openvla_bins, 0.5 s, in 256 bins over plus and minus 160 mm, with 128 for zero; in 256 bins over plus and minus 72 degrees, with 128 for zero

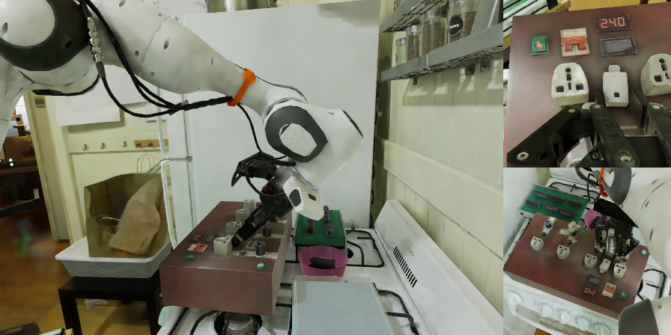R -29 158 677, -62 69 37, 33 -20 92, 30. Camera 420, -4 -98 -20

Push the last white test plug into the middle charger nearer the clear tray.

128 128 128 128 128 128 89
